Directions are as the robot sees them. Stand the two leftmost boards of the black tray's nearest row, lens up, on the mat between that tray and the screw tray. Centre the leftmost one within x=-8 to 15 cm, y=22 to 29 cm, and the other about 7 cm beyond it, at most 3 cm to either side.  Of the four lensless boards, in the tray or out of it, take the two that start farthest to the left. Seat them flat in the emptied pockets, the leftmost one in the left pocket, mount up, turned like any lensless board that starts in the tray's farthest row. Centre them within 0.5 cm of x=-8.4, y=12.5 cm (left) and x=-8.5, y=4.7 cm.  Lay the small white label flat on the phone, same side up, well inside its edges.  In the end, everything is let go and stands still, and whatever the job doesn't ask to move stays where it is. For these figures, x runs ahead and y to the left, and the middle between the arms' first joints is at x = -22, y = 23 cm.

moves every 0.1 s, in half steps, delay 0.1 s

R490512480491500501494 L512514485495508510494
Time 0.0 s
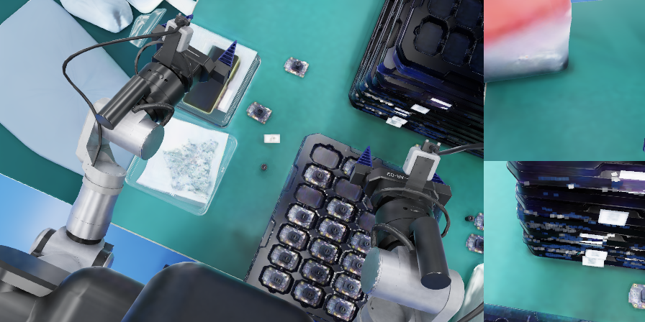C579 R574695291520557579597500476104e544692190 L487697356551527581584501446104e424692242

R479524459481498503494 L522530472490516521494
R472528449477496505490e540494481 L531530463487522525490e456484542
R471528447477498505493e551490477 L533530462486522526493e453480553
R472532445475496502490 L533532462487522527490
R470530446474496505493 L535532461487524525493
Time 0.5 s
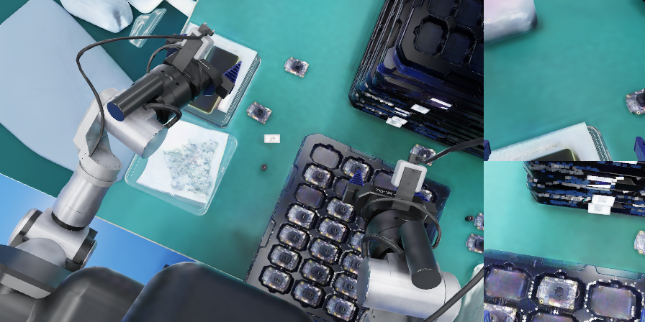C579 R568702278516573566597500477090e552690187 L494706347556549567573511432089e418689250

R470530446474498505490e534490490 L531534463487524525489
R469528448476496503493e593468474 L530536465486522526492
R470530446476494503490 L531534463486522526490
R474530445475496502492 L531534463487522527493
R473530446475496502489e595438496 L530536462487522527490
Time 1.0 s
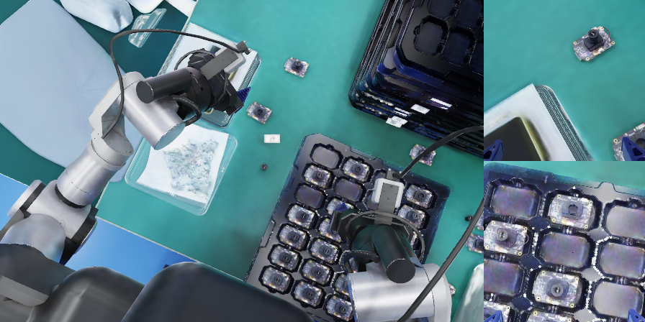C579 R560711263510587548598500478074e567683184 L501716336553570548553516417073e421685262

R474530445475494502493 L531536463486522526492
R472530445476494503490 L530536465486522526489
R472530445474496505493e546458513 L530536465487522527493
R474532445473496503490e542460518 L532536461485522529490
R475532447475496502493 L532536461484522527493
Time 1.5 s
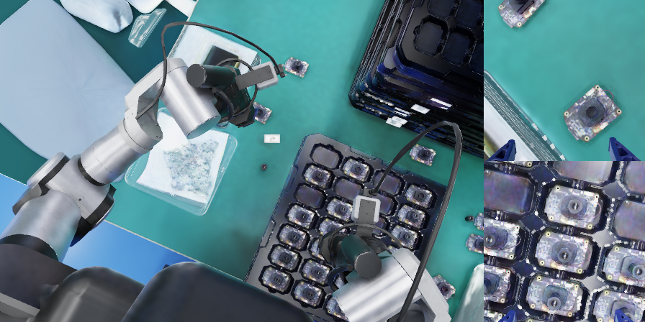C579 R552719249506596526598499482058e582672185 L508726326541587527531515406057e431679271

R472532445474498505489 L530534462486522526489
R473530443474498505492e515482516 L528536463486520526492
R476530444476496503490e514484517 L530536462486522526490
R474532445474496505493 L527536461485522529493e568454528
R475530450476498503490 L523530469487518525491e559452526
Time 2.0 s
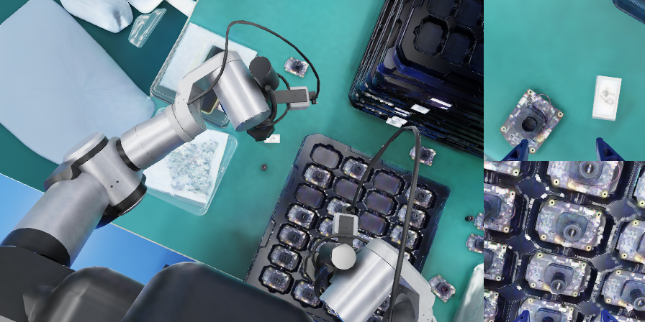C579 R545727234501600504599500484042e586668189 L516735315522597507509505401041e447672277

R479524459481498503493e506492517 L515522483493512519494
R483518466485498502500e512484519 L511518484494510513500
R495510482491500501500 L508510490497506507500
R494508483491498501493 L503504498
R494510483491498501493e511484517 L503502498498502501500e503484512
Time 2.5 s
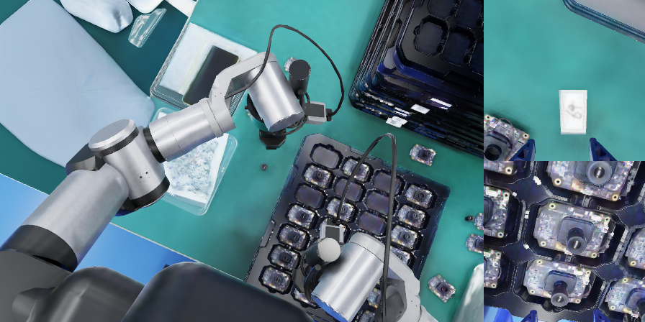C579 R541731226499600491599500485033e587667192 L519739313512599502501502400036e457665280

R491510482494498502500e516476521 L504502495e504480514
R499508487494500499500 L498502504500502504500
R495506489493500500500
R495506492e509482518 L503502498
R496506490496500500500e516472521 L503502498
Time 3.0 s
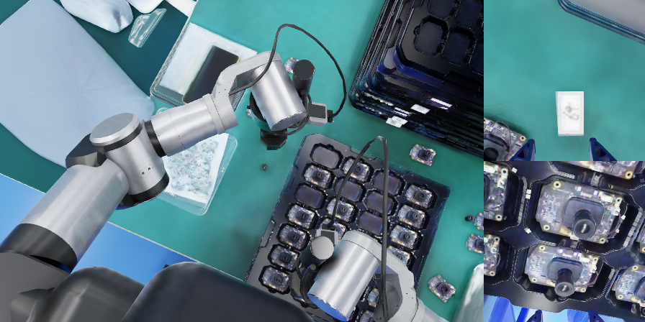C579 R538733223497599486599501485030e588664195 L519740312511599500500500400036e457663282

R500506488 L505502497498502501500
R499506491496498500500 L503502498e505486508
R498502494e508486512 Le501488509
Re508486512 L496500505
hold
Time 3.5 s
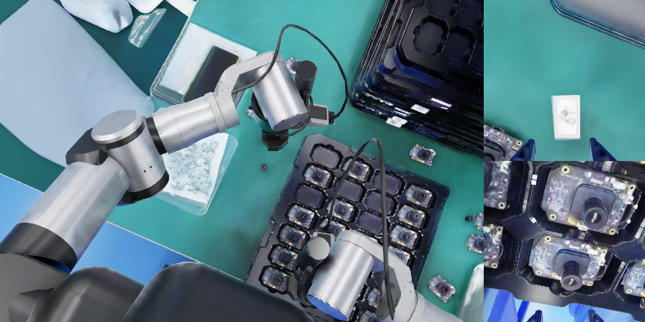C579 R538734221497599483599500486030e590661198 L519740312510599500499500400036e458662282

hold
hold
hold
hold
hold
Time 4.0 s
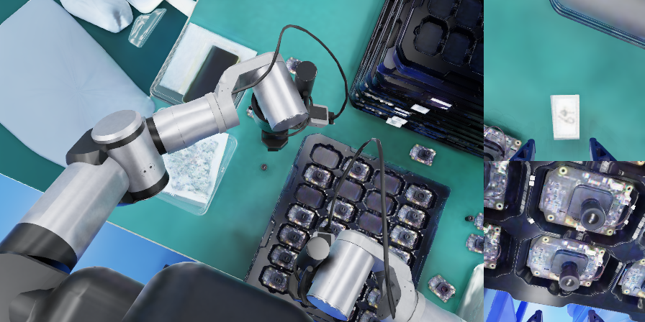C579 R538734221497599483599500486030e590660198 L519740311510599499499499400036e458662282

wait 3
R501518502 L499518498501498502500
R503536501 L498536494501496502500
R502536496 L496540490
R500530496e502496506 L494536494
R499522498e505490511 L496524498
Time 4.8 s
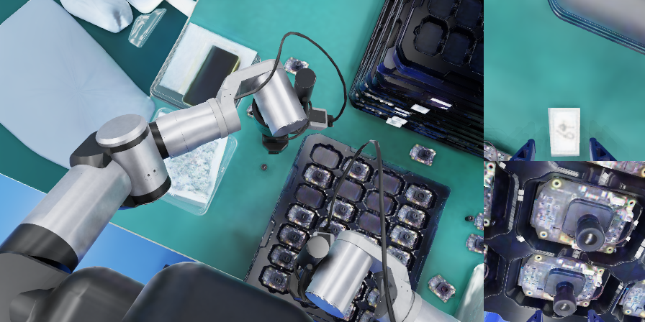C579 R538741221497599483599501486030e590661198 L520746311510599501501500400036e459663281

R504514500 L496518498
R503506501500500500471 L498510497500500500464
R501502502500500500471 L498506497500500500464e496496505
R500502500500502500486 L496504498498500501479e497494507
R500502500500502500487 L496502500501500502482
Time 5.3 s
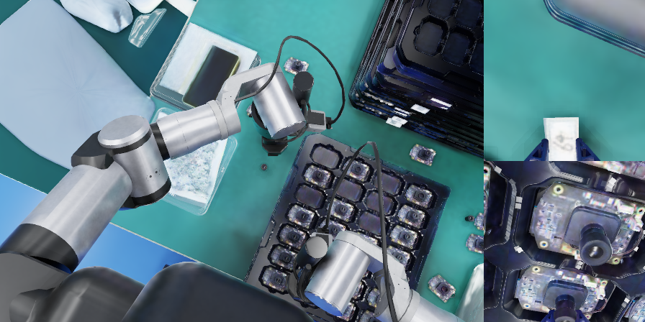C579 R539742221497599483599501486014e590660199 L520748311510599500501500400019e459663281

R500502500500500500487 L497502499500500500482
R500500500500500500487 L496504498498500501482
R500486500 L496480498
R500470500 L497454499
R501452502 L504430502
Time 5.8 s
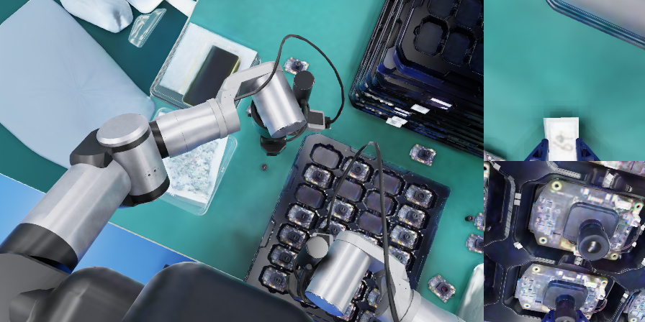C579 R539740220497598483599501485014e591659199 L518744310509600499502499400019e458662282

R500442504 L508418502
R500462504e511472517 L508448502
R499488503e506482513 L507482503
hold
hold
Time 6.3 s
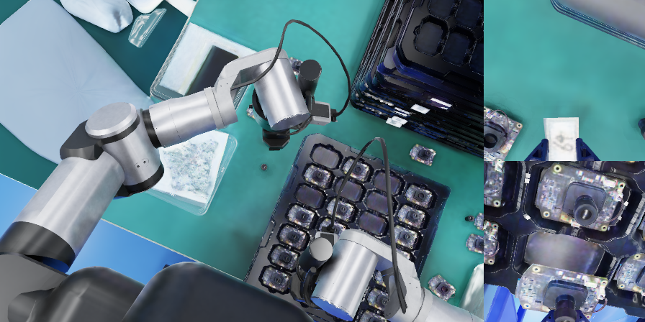C579 R539733221497598483599500485014e592655202 L519734310510600500501500400019e455659285

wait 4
R486500519 L483498514
R470500535 L463498528
R463500545 L448502538
R462500548e472502568 L450502537
R461500551e471494570 L449502540
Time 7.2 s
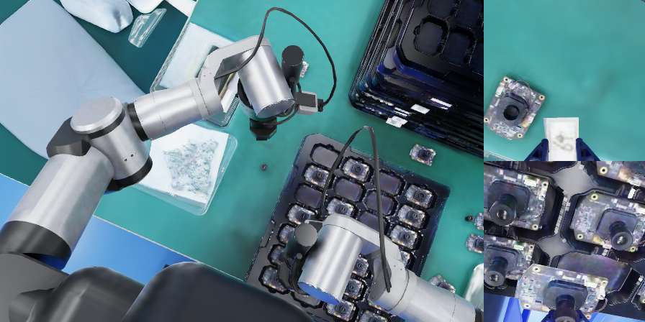C579 R531732229497598483599501486014e587658211 L510734318509600500501500400019e449659287

R462500553 L451500538
R460502549 L449500540
R460502549 L449502540
R460500549e462486560 L447502539
R461500551e464480559 L447502539
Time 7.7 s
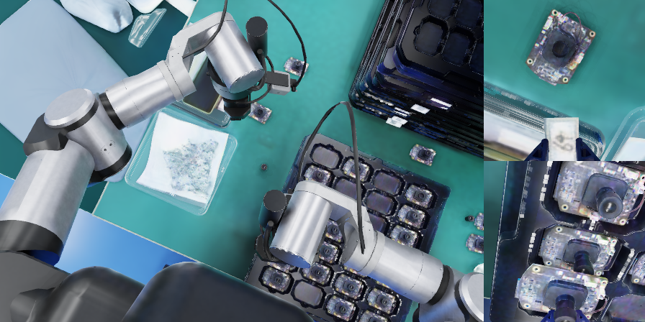C579 R520732242496598483599501486014e578658226 L497734328510600500500500400019e441657290

R465500553 L449502540
R460502549 L448502541
R460500549 L447508539
R460500549e454484544 L448512538
R461502551e451482543 L464526525
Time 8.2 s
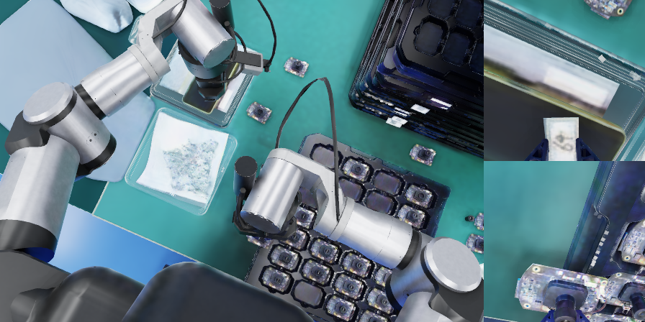C579 R510732255496598483599501486014e567656237 L484734338510600500500500400019e436656292

R464504551 L478538514
R478502528 L492526503
R482514521 L494516499
R482524524 L499512498
R482524524 L499512498
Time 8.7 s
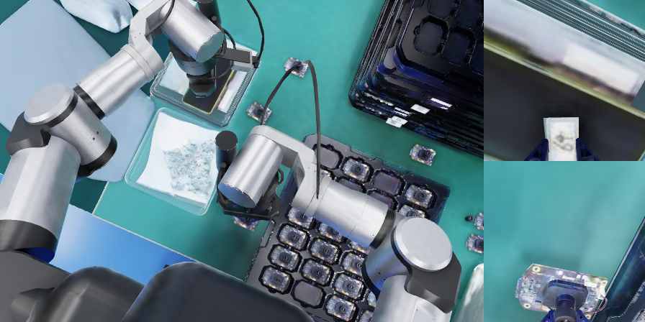C579 R503735263497598483599501486014e558654243 L481739341510599500501500400019e436656291

R491514513e483492511 L499510498
R496514505e493492507 L499506498
R500520504 L499504498
R499520503
R497516499
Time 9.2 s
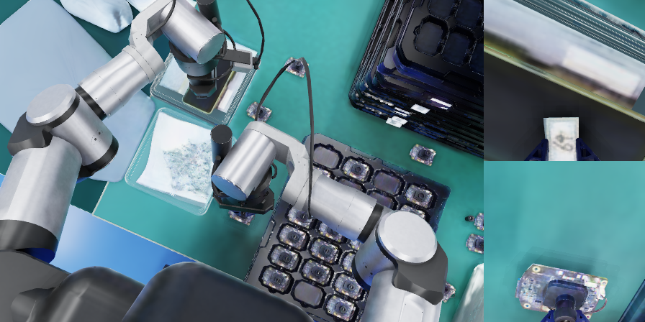C579 R502739265497599483599501486014e555655245 L481740340510600500501500400019e437657291

R499514498
R499514498
R497514499
R497514499
R497512499
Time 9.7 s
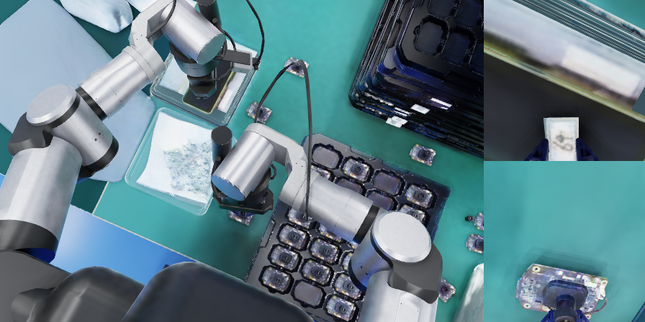C579 R502743265497599483599501486014e554656244 L481741340510600500501500400019e437657291

R499506498
hold
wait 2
R499502498500500500514 L500500500500500500514
R500500500500500500513 L500500500500500500512
R497500499500500500510 L500500500500500500509
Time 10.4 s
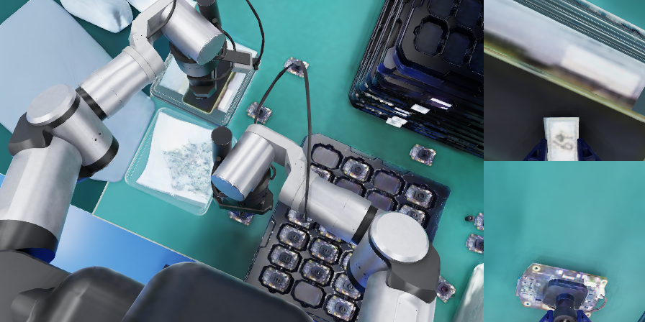C579 R502743265497599483599500486025e553656244 L481741340510600500501500400030e437657291

hold
hold
hold
R502476499 L498476501
R502450499 L497450502
R510446486 L484442515
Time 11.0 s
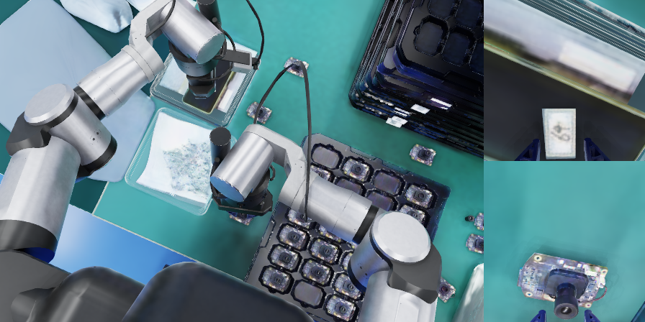C579 R502739265497598483599500485025e556655244 L480737340509600499501499400030e435655292

R517456468 L473446524
R525476451 L456458531
R528492440 L451468534
R531498437 L447472536
R529498438 L447472536
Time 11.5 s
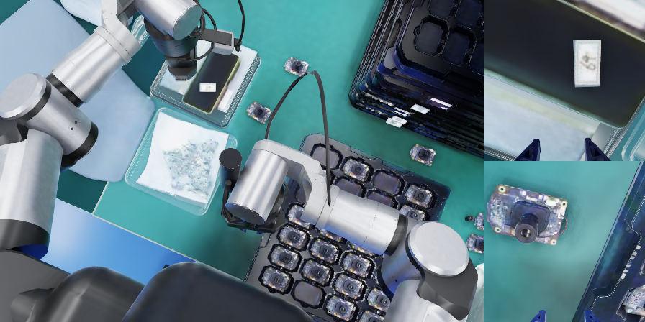C579 R508733253497599483599500485025e566653240 L469728347509600500500500400030e429650294

R529498438 L447470536
R530498436 L446472534
R516498461 L471482521
R515498467 L479486516
R518498465 L479484516
